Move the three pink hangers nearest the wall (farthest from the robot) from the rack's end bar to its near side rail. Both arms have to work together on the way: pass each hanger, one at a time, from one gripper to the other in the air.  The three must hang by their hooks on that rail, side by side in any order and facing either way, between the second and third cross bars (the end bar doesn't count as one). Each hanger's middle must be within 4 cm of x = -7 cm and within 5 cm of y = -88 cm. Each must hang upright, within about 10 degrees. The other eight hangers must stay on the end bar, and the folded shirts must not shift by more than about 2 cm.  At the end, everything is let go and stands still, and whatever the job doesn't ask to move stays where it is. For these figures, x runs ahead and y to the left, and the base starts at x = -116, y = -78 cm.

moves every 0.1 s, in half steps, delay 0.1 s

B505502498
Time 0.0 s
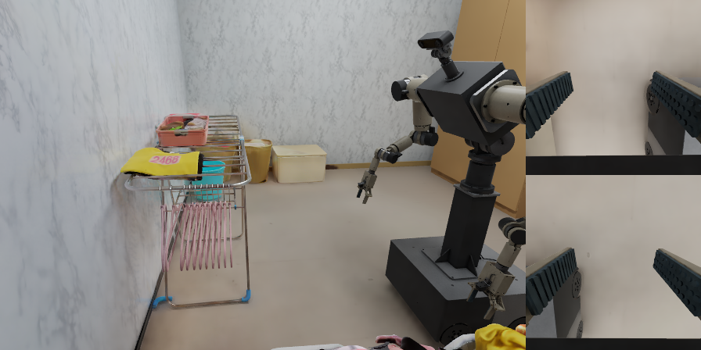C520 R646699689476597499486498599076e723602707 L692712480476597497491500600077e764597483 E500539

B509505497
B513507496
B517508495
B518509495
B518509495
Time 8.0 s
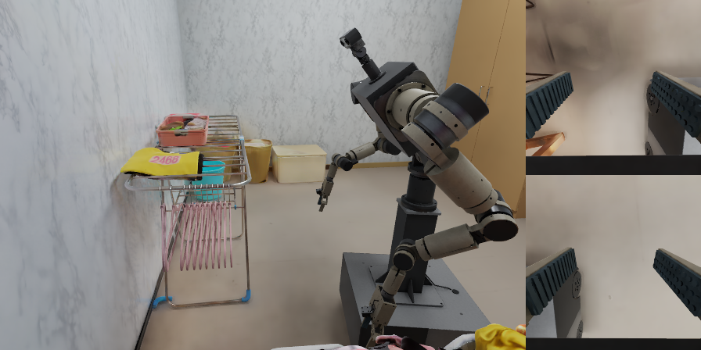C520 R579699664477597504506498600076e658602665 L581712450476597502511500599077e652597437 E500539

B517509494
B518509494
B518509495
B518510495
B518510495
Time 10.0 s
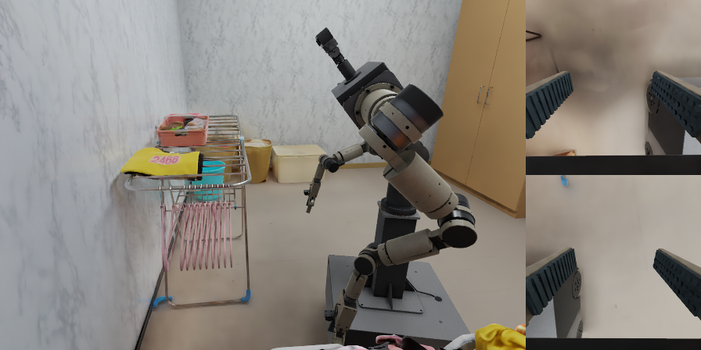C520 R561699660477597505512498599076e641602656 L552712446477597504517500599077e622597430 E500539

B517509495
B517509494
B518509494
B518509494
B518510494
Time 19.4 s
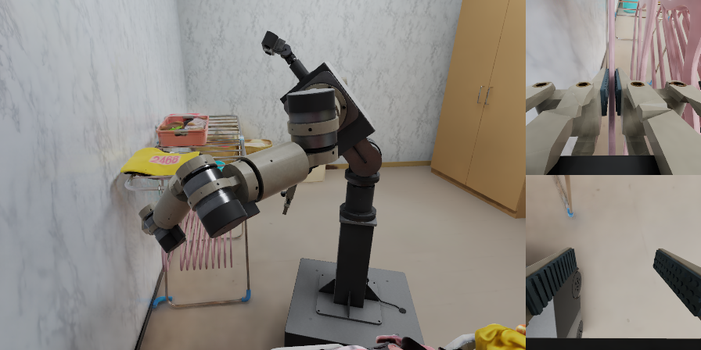C520 R529699654477597507522498598073e609602643 L413633488479562576596500526006e470548391 E514565

R504460462500498508476e532482508 L500478496
R505442446501498512493e544474504 L500470494498500500495
R509436439503496512500 L501468486
R511434437501496512500 L501468480
R511434435501496514500e547464472 L502466466
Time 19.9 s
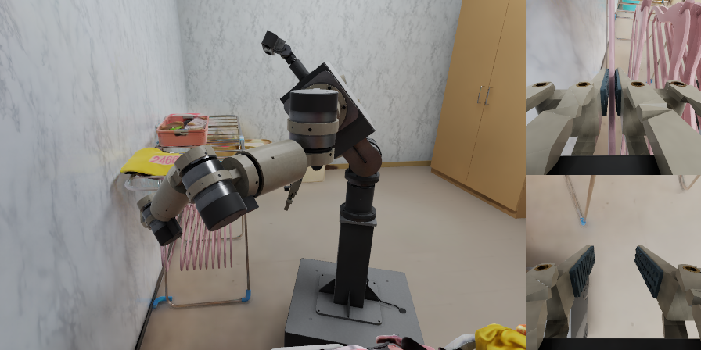C520 R530684642468594508520498598044e619596639 L414627486480563575597500526006e471543388 E514565

R511434433501496514500 L502464452
R512436431499492514500 L500464428
R514438431499492516500 L503464410
R520440431497488518500 L509460401
R524442429497484518500 L513456395
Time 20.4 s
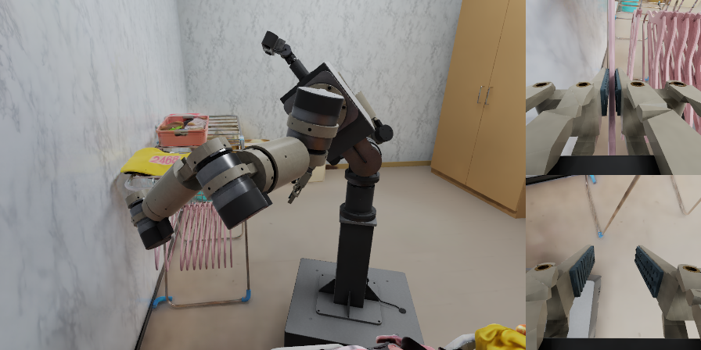C520 R533666623452588505513501599044e633583632 L416617468480563575597500525006e481537378 E514565

R528446428497482518500 L514454393
R530446426495480518500 L516454393
R536450428493476518500 L525458395
R536452428493474522500 L533460394
R539458432495472522500e527442523 L547464403500504502495
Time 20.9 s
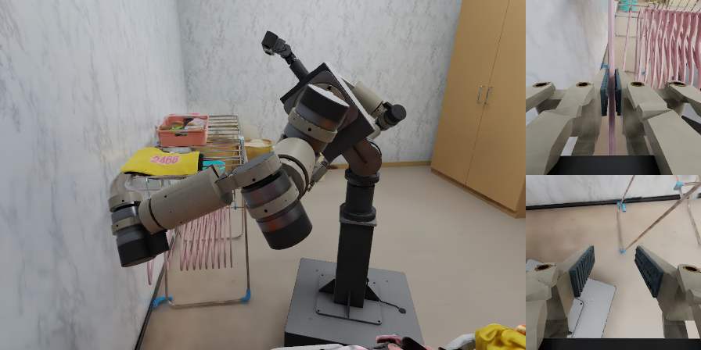C520 R540649603435575490492507599044e645565635 L423606438481563575597500525006e500540367 E514565

R541462434495472520500 L562470413500510502495
R539464436493472520500 L580482454500526502495
R537462434493468522500 L596490495500542500495
R535462434493470522500 L593498521500546500495
R535462432493470522500 L588506540500546500495
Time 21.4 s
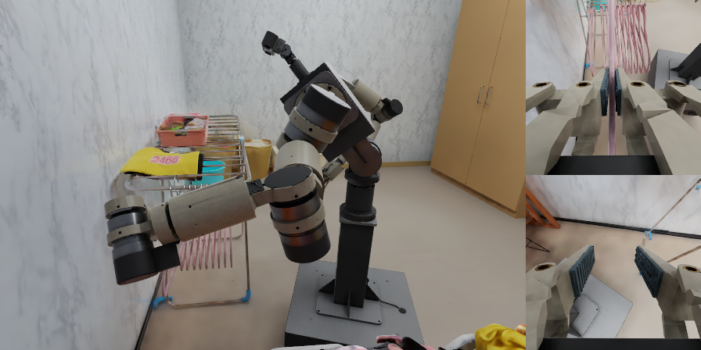C520 R550638583427558465463508592044e645563654 L446600424500563578600500500006e510544364 E514565

R537460434493470524500 L591516560500544500495
R537462434493470524500 L591524576500542500495
R535464436495472522500 L586530584500536500495
R531464443495474520500 L576534591500530500495
R522476459495480514500 L572538595500526498495
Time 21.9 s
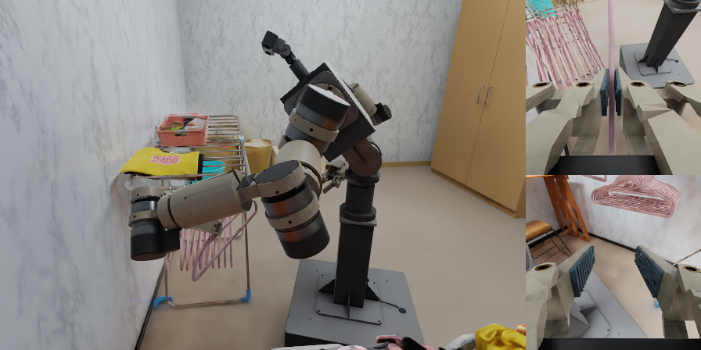C520 R559627565429539441437502578044e636571667 L470606444529563572593501462006e505542365 E514565

R513486477496490508500 L568542597500522498495
R506494490 L566542599500520500495
L564542599500520500495
L566542597500520498495
L566544597500520498495e389486581
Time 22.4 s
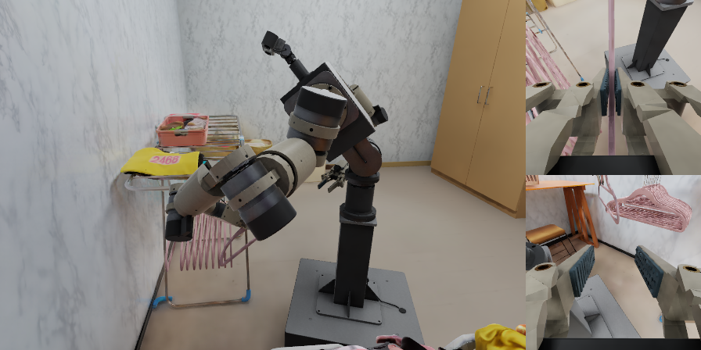C520 R562624560431534436432500573044e633574669 L488618472542563565583501445006e487539374 E514565

L566542595500520498495e394498597
L564538591500520500495
L562536591500516500495
L560534589500512498495
L554530584500512498495
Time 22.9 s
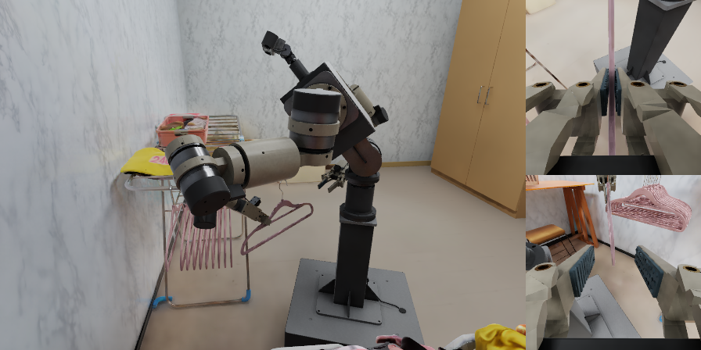C520 R562624560431534436432500573044e634574668 L504629499552563557573501432006e463542400 E514565

L550528578500510498495
L537520554500506500495
L523510531
L511504513
hold
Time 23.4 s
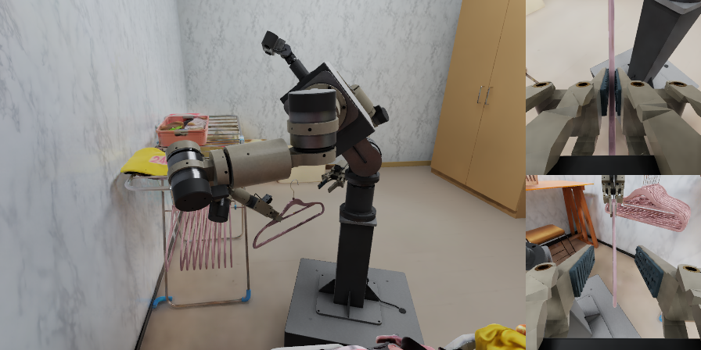C520 R562624561431534436432500573044e634574668 L514635515556563554569501427006e456549419 E514565

hold
hold
R494504492500498500482
R487508487500498500482
R471514475500500502489
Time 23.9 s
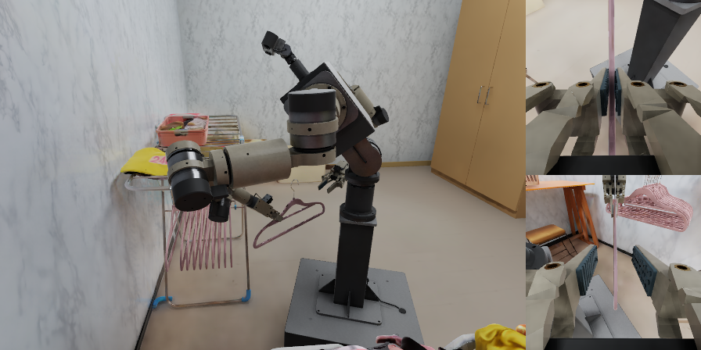C520 R561625559431534436432500573033e634575667 L514635515556563554569501427006e456549420 E514565

R458522462
R450524457
R446526455500498502500
R452522458
R458518466
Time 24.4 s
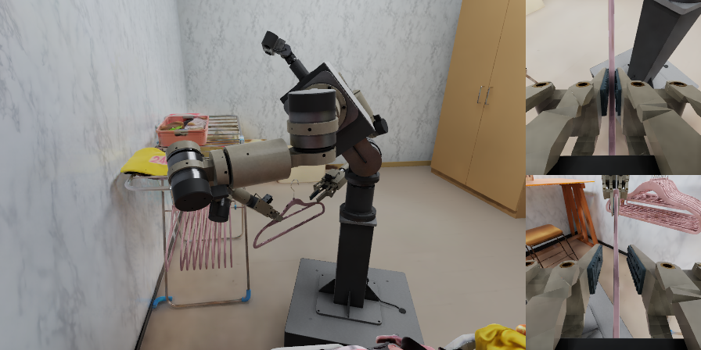C520 R550631548432533435431500572027e630585656 L514635515556563554569501427006e456549420 E514565

R467514472
R471512473
R481508483
R488504491
R494502494500500500473
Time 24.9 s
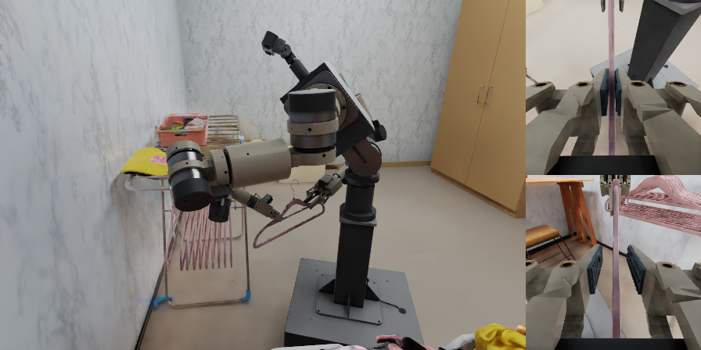C520 R542635542432533435431500572027e626590648 L514635515556563554569501427006e456549420 E514565

R498500500500500500473
R500500500500500500485
R500500500500500500495
R500500500500500500495
R500500500500500500495
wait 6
L500500500500502500525
L500500500500502500525
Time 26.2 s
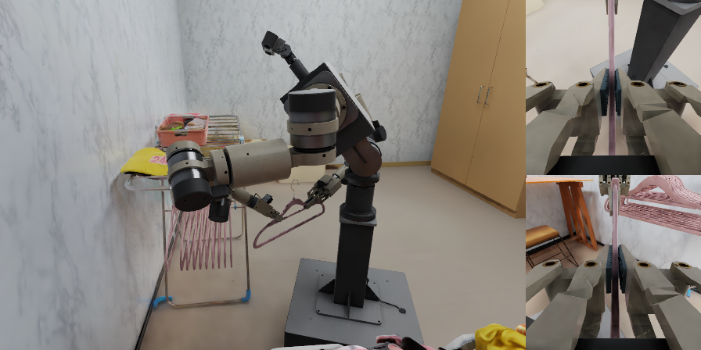C520 R541635541432533435431500572006e625590647 L514635515556563554569501427008e456549420 E514565

L500500500500500500519
hold
hold
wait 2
L494490496502500498500
L490480491504500496500
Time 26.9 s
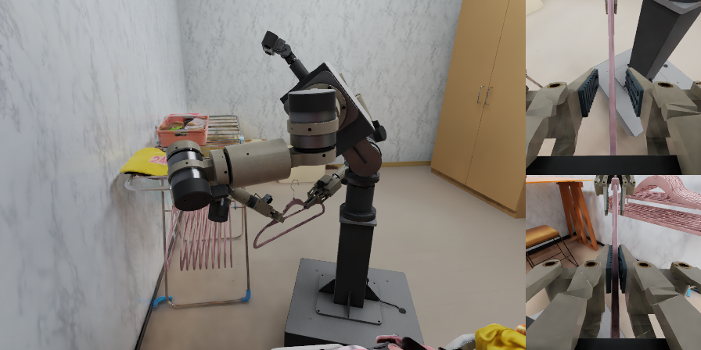C520 R541635541432533435431500572006e625590647 L514634515557563554568501427030e456549419 E514565

L479462481508500494500
L469444472509500490500
R503500516500504500495 L456442462510494491500
R506502534500510500495 L448442455510488492500
R514502569500520500495 L435456439506478496500
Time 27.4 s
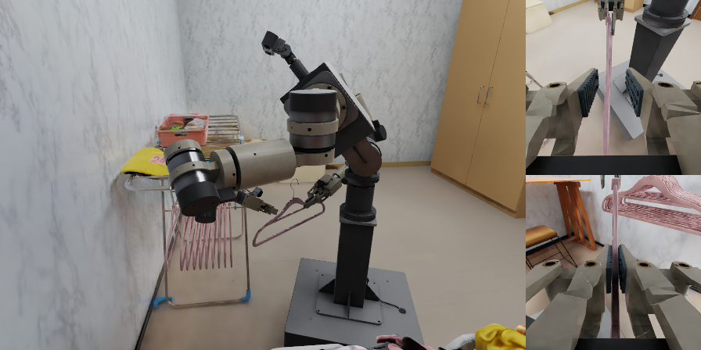C520 R542635544430533437433500574006e626589649 L506621507560553559570500429030e461545404 E514565

R517502599502526498495 L422470428500470500500
R522506609502528498495 L420474426500466500500
R522504615500532500495 L418478424500464500500e591496407
R522504615500532498495 L414480426498464500500
R522506615500532498495 L410484431498464502500
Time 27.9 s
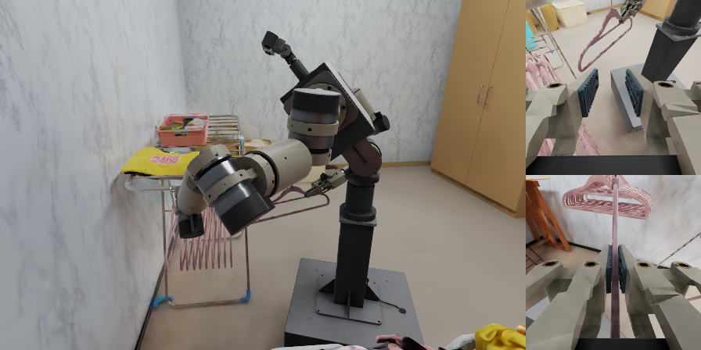C520 R546635573415533459457500590006e633580659 L485613487541552575588500453030e480541379 E514565

R504506610502532496495e507478528 L403490441498466502500
R485506605502530494495e505482524 L397494449496466500500
R452504576502522492495 L394500461496468500500
R420506552502516490495 L391506471496470502500
R409500530502512490495 L389512479494472500500
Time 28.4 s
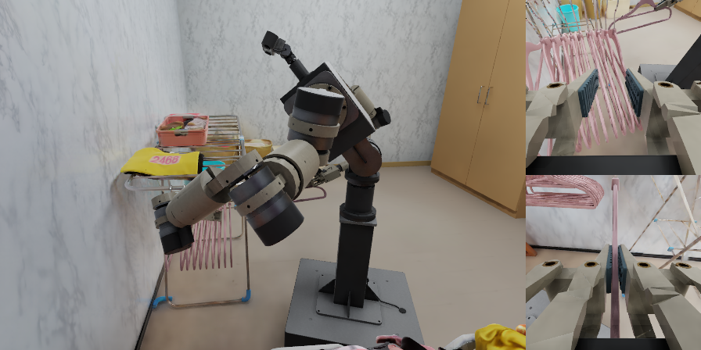C520 R539637600410539483482500598006e635575662 L456611472513555583599500484030e491540371 E514565

R407494514503508488495 L389516487494472500500
R408490504501504486495 L395516489494474500500
R408488496501502486495 L401516490494476500500
R410486494501504488495e483532389 L432512495496484500500
R412484492499504488495e454550410 L462508498498492500500
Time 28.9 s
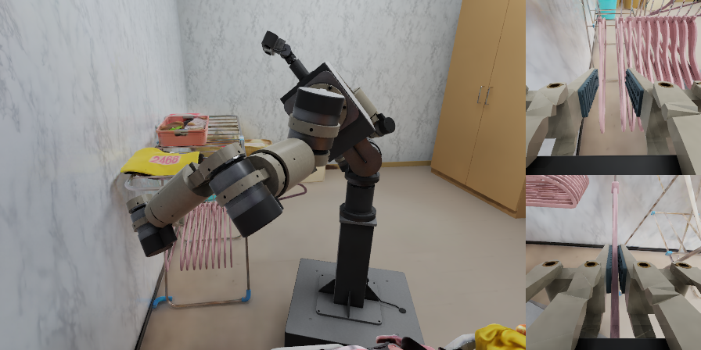C520 R514636602415552489486499599006e635581644 L427615468492559580600501510030e484538375 E514565

R419486488498500492495 L482504499
R427486487
R435484491
R440480493500500504495
R450468493500500508495
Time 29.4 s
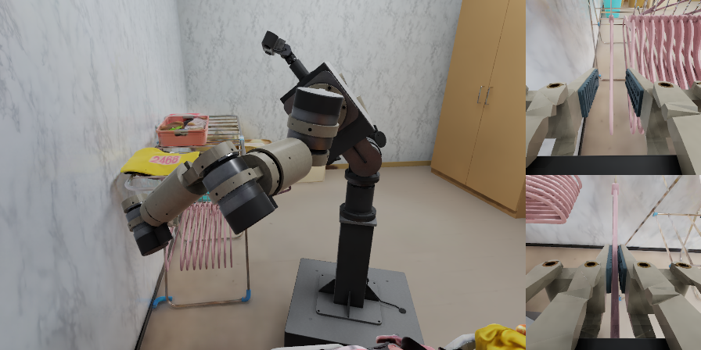C520 R494633600418556489487500599006e621593631 L424616469490560580599501512030e482538377 E514565

R460458494498500508495
R478456497499500510495
R490456499499500512495
R498472500498500506495
R502484500498500504495
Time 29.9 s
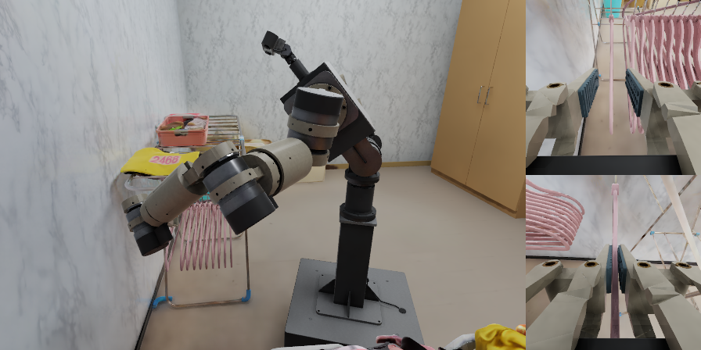C520 R487622599413548489487500599006e615596629 L424616468490560580599501512030e482538377 E514565

R502494500
hold
hold
hold
R506500500 L498506508498500498486
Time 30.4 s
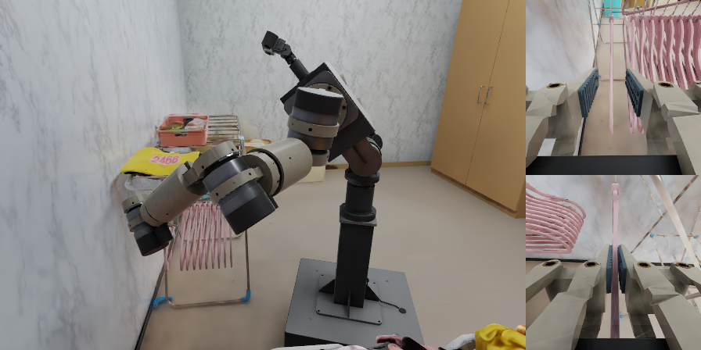C520 R487621599412547488487500599006e617596630 L424616468490560580599501512030e481538377 E514565

R512500499500502502495 L497514516498500498486
R524500501500502504495 L492528534498502500491
R536502500500500506495 L488540551496502498500
R536510502500500506495 L492540550496502498500
R532518503500502506495 L494536544
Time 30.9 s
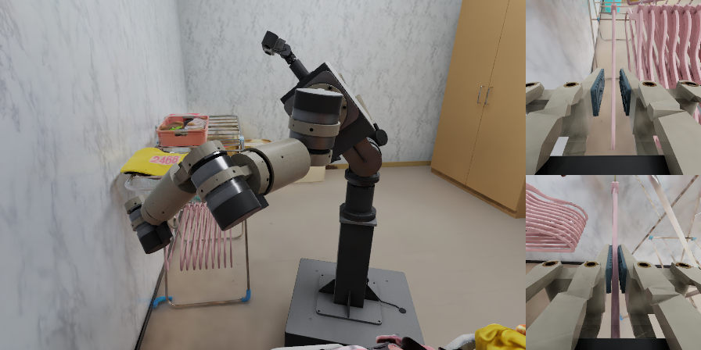C520 R492620598410543488487500599006e623591631 L421623476491562578599500512017e475540383 E514565

R522528501500502506495 L498534536
R514536503500500506495 L499530530
R510532504500498506495 L499528526
R510532502500498506495 L499528526
R504526500 L501520518
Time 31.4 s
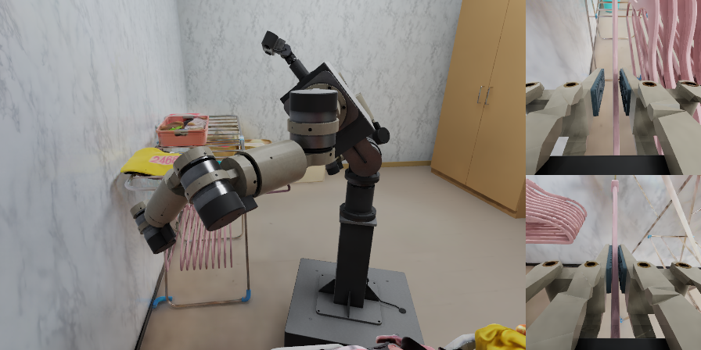C520 R498628599408537489488500599006e627589637 L420631486491562578599500511017e469544391 E514565

R498520500500500504495 L500512510
R498512500 L500504506498500500484
R498508498 L504500502498500500484
R498504500500500502514 L502500500500500498494
R500500500500500502511 L500500500500500498495
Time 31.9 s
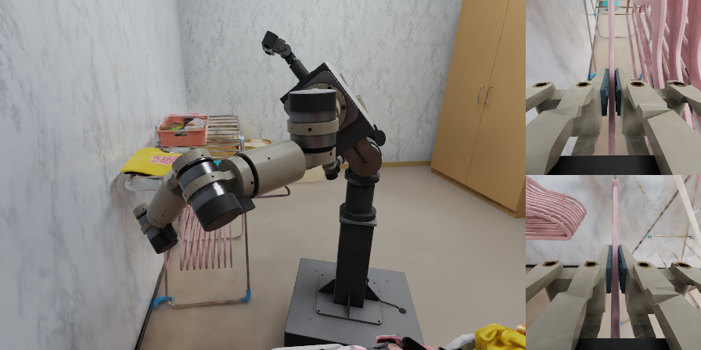C520 R498632599407534489489500599006e624592643 L420633489492563577599500510006e468546393 E514565

R500500500500500500508 L500500500500500500495
hold
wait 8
R508492500 L500494500
R514484501 L500490500
R528468503 L500480496
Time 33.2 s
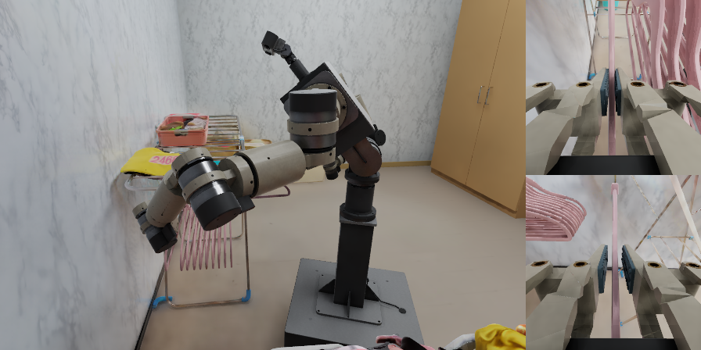C520 R499631599406534489489500599015e626590644 L420632489492563577599500510006e468545392 E514565

R542454504 L500472494
R558458499500496500500 L499470486
R568460497 L499470478
R580474490500492500500 L496468464
R591486481498486502500 L493466450
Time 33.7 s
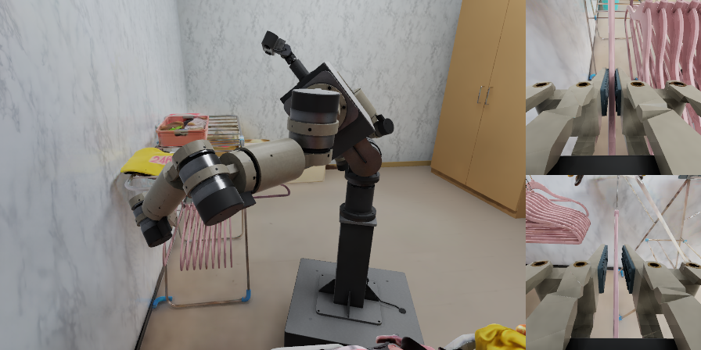C520 R514620600407533487486499599015e635580650 L420625484492563577599500510006e470540388 E514565

R593492473498484502500 L490464428
R593494469500484500500 L490464412
R586500458500480500500 L493460402
R581506446500474500500 L499458394
R573510438500472500500 L500458392
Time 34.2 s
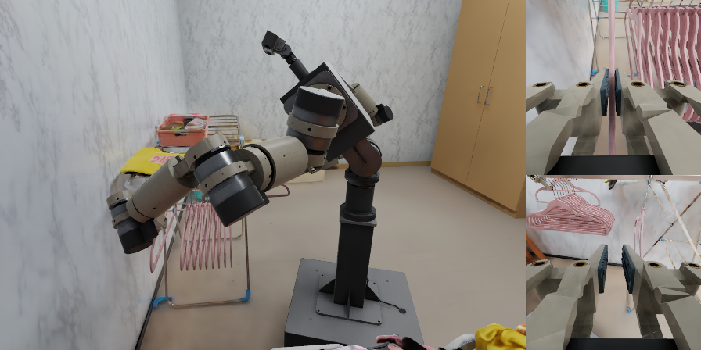C520 R538618590410531471470500595015e638571666 L420615462493563577600500510006e479536379 E514565

R567514430500470498500 L502456392
R560516427502468498528 L508460391
R556518425502468498528 L514464391
R552516427500470498518 L533466398502502502495
R548516429500470498500 L549470403500506502495
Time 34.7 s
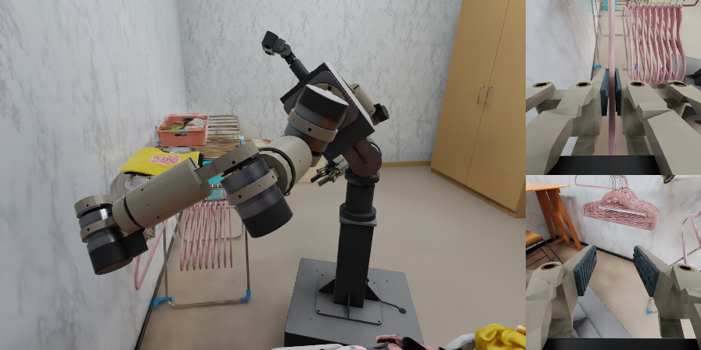C520 R556622570423533446442500582041e634572670 L424604431493563578600499509006e491536371 E514565

R531512450502480500500 L580480454500522502495
R519506471502490500500 L608490502500536502495
R509504486500494500500e490510502 L614500530500538500495
Re490508506 L609506551502536500495
L601516567500534500495
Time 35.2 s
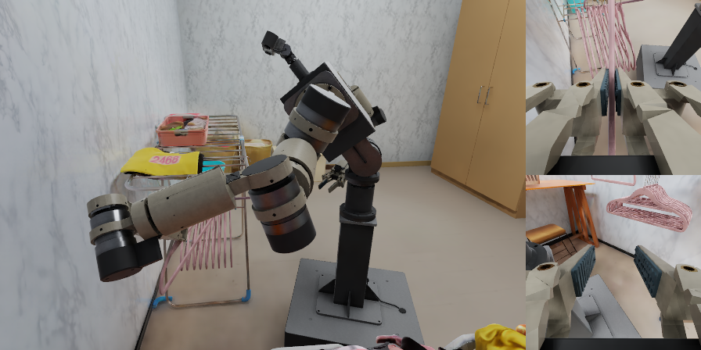C520 R562624560432534436431500573043e631575670 L451601427514563577598500482006e502540366 E514565

L592524578500532500495
L586530584500528500495
L580534589500524500495
L572538595500522498495
L566542597500520498495
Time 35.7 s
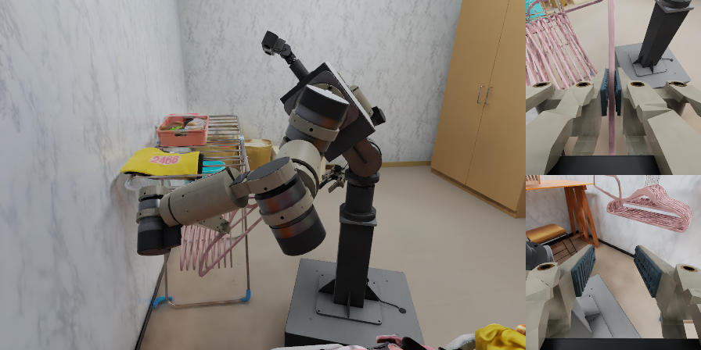C520 R562624560432534435431499572043e631576670 L475609450534563570590501456006e502541366 E514565

L566542597500520498495
L566542597500520498495
L566542597500520500495
L566542597500520500495e390484583
L566542595500518498495e394496597
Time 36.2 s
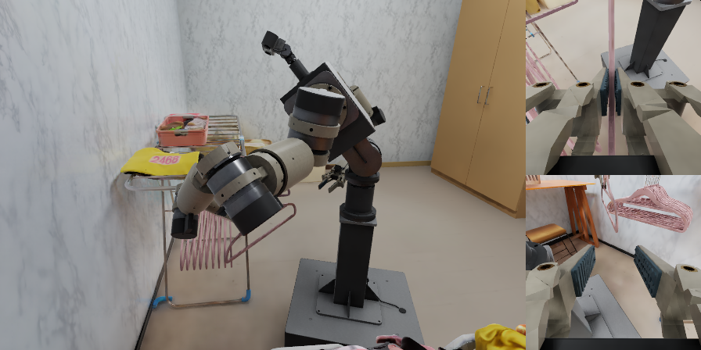C520 R562624560432534435431499572043e631576670 L492621478546563563581501441006e481539378 E514565

L562540591500518498495
L562536589500516498495
L558534587500514500495
L554530582500512500495
L552526576500508498495
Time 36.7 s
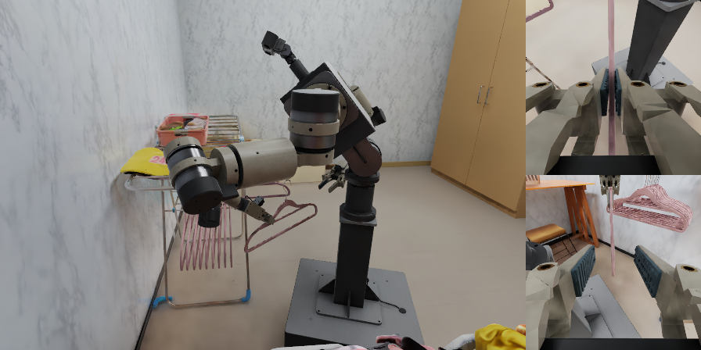C520 R562624560432534435431499573043e631576670 L508631504554563556571501430006e460544406 E514565

L537518554500506498495
L521510531
L509504516
L504502504
L502500500
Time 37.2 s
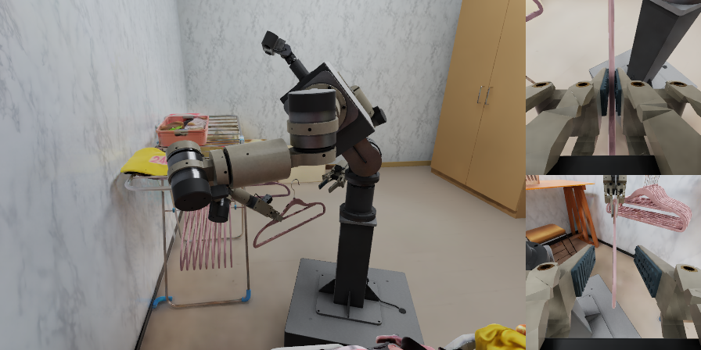C520 R563624560431534436432499573043e632576670 L514635515557562553568500427006e456549420 E514565

hold
hold
hold
R492504490500500500483
R481510483500500498483
R460520466500500500489
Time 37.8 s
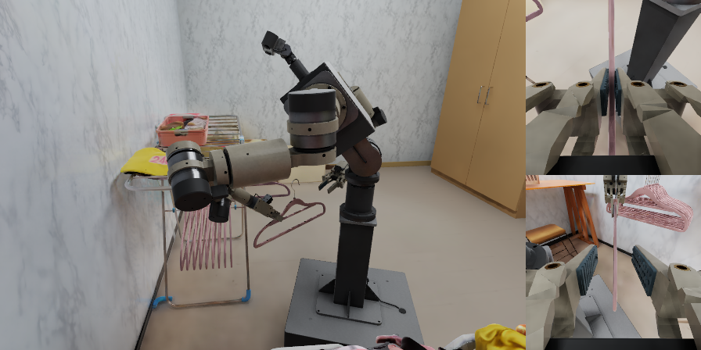C520 R561625559432534436431500573033e631577667 L515635515557562553568500427006e456549420 E514565

R443528451
R441528451
R443528451498502500500
R452522456
R460516466
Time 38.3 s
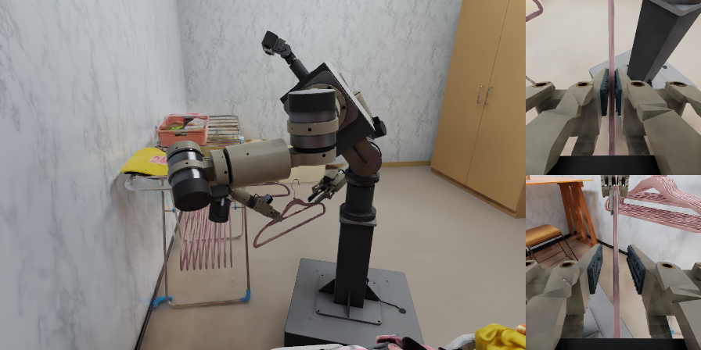C520 R548633546431534436432501573027e627587654 L515635515557562553568500427006e456549420 E514565

R473510477
R483506485
R492504494500500500473
R498500500500498500473
R500500500500498500486
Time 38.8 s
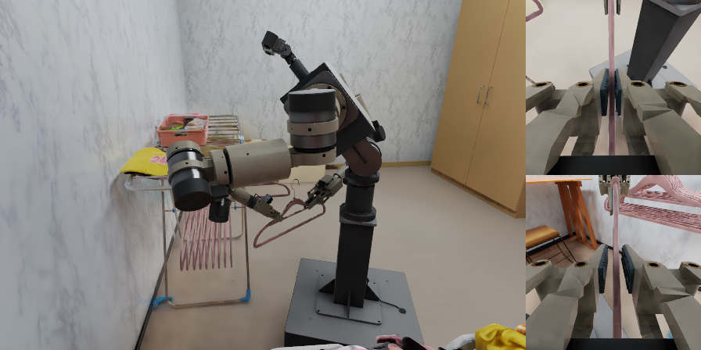C520 R542635541431534436432501573010e624591648 L515635515557562553568500427006e456549420 E514565

R498500500500500500495
R500500500500500500495
R500500500500500500495
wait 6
L500500500500502500525
L500500500500502500525
L498500500500500500519
hold
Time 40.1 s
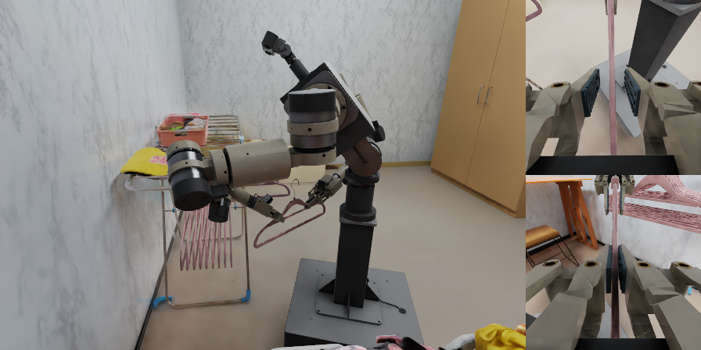C520 R542635541432534435431501573006e624591648 L514635515557562553568500426028e455549420 E514565

hold
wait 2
L496490494502500498500
L490482491
L477462481506498494500
L469442472511498489500
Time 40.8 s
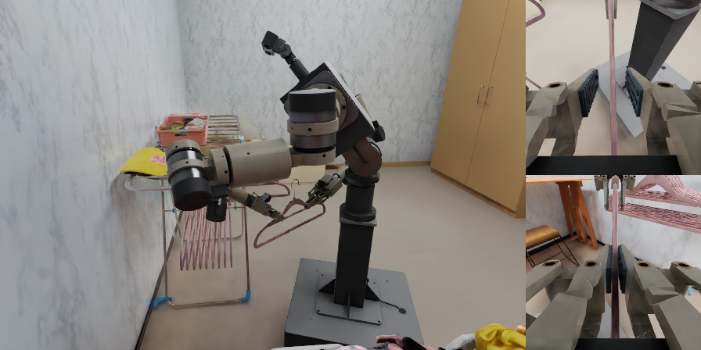C520 R542635541432534435432501573006e624591648 L513631513559560554568500426030e457547416 E514565

R505500518500506500495 L454440460512494491500
R508500536500512500495 L445442451508488492500
R518502569502522500495 L431456437504478496500
R525504599502532500495 L420470426502468500500
R532506609500534500495 L418476424500464500500e587492393
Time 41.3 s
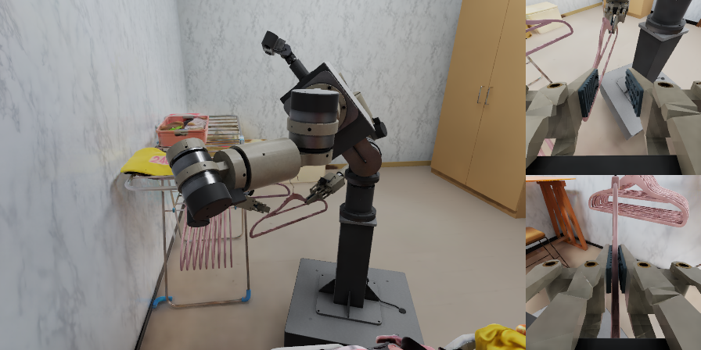C520 R544635554422534447443500582006e628587652 L498617499555552566577500436030e467542394 E514565

R532506614500536500495 L418478422498464500500
R526506613502536498495 L414480426498464502500
R518506611502536496495 L408484431498462502500
R479506595502530494495e507488512 L401490439498460502500
R444508577502524492495e496500508 L395496447496460502500
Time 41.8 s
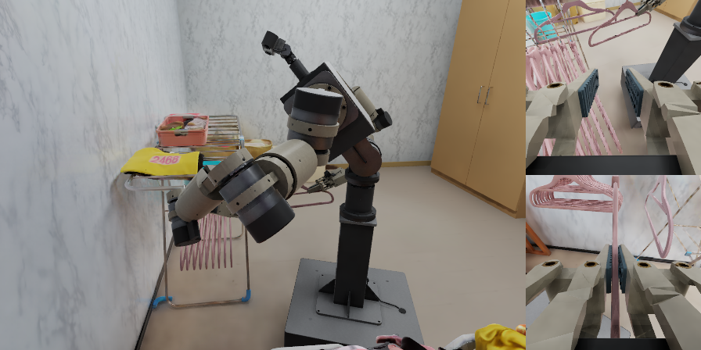C520 R548636586409536477476500597006e635578657 L474611478528553580594500467030e489540372 E514565

R420502548503518490495 L392506463494462500500
R407498525503510486495 L389514477494462500500
R404492512501506486495 L395518485492464500500
R406490502501504488495 L399520491492468500500
R408488494501504488495e490524416 L430514495496478500500
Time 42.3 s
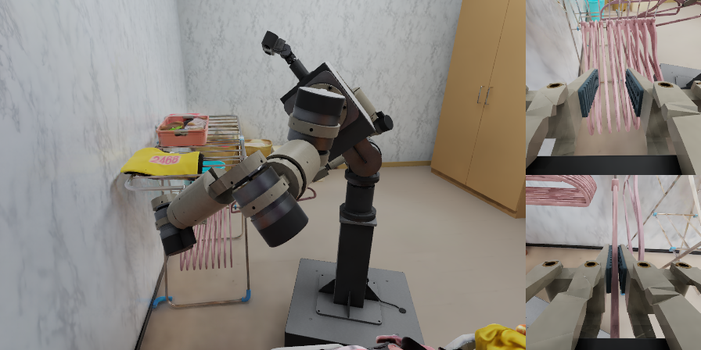C520 R525637595413547488486499599006e634580650 L443614470496559581600500505030e494540369 E514565

R407486490501502486495 L462510496498486500500
R413484490500500490495 L482504497498494500500
R422486492498502494495
R432484491
R438480491498500504495
